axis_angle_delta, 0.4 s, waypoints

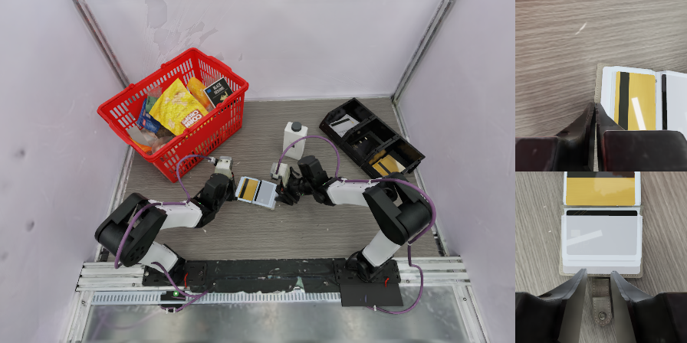R 265 -38 33, 23 78 -58, 96 -28 -1, 28. L 305 126 38, 82 -26 -51, -21 -97 15, 0. Camera -171 10 952, 50 2 -86, -1 -100 -3

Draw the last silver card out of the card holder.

right position: 0.4 0.3 -0.6; rotation: 0.21 -0.92 -0.32 0.8; gripper: 2.8
left position: 0.0 0.1 -1.3; rotation: -0.36 0.46 0.81 0.6
